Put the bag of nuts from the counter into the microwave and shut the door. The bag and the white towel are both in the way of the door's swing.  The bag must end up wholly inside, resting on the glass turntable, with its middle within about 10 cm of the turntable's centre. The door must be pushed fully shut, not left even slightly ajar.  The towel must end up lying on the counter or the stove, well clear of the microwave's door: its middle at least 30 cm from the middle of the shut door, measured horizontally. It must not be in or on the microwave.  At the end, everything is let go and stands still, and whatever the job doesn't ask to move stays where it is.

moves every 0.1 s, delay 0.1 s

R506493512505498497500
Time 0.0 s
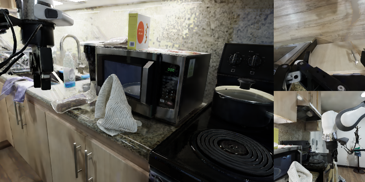C517 R439539361507598481435519574088e368436281

R513487525510496494500
R514484528512495493500
R516480532514494492500
R516477535515493492500
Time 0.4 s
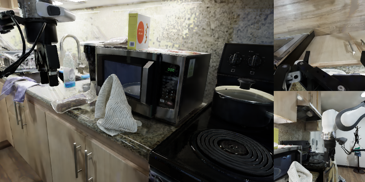C517 R442537366511599488435517574088e368436281

R514479531513493493500
R514478532514493493500
R515477535516493492500
R513479531514493493500
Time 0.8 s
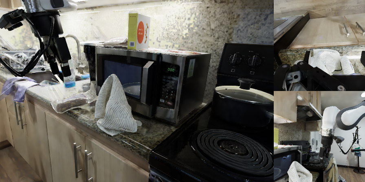C517 R448531377521598504432512572088e367435281

R514479531515493493500
R515478533515493493500
R513481529514493494500
R514482531514493493500
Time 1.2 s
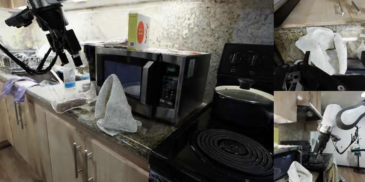C517 R453525388529594520428507569088e367435281

R514484531514493493500
R514486530513493494500
R510492521509495496500
R509494517508496497500
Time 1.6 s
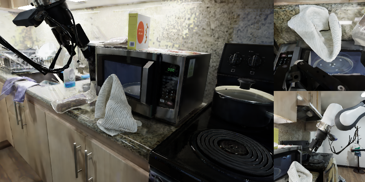C517 R457519397534587534425504566088e369436282

R508493516507496497500
R507493516507496497500
R507493515506496497500
R506495513505496498500
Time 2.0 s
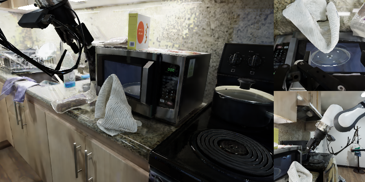C517 R460517401537584541424502565088e370436283

R506495512504496498500
R506495511504497498500
R506495511504497498500
R506494512504497498500
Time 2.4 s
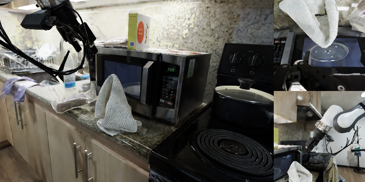C517 R461516404538581545423501563088e371436284

R505496509503497499500
R504497507502498499500
R504498505
R503498505
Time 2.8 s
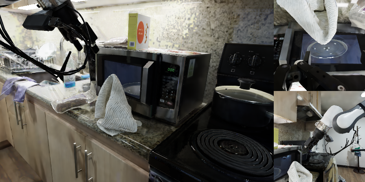C517 R461515405538579547422500563088e372436284

R503498504
R503498504
R503499503
R502500503
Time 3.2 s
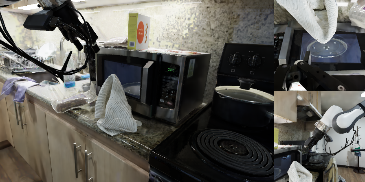C517 R462514406538579548422500562088e372436284

R501500502
hold
hold
hold
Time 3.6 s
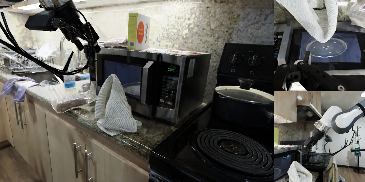C517 R462515407538579548421500562088e373436285

hold
R507512504
R514524510499500501500
R518531514
R523537518498500502500
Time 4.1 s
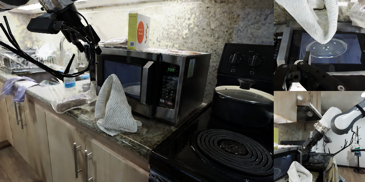C517 R463517407538579548421500562088e375437287

R526539520
R526536519498500501500
R527536520
R526535519497500500500
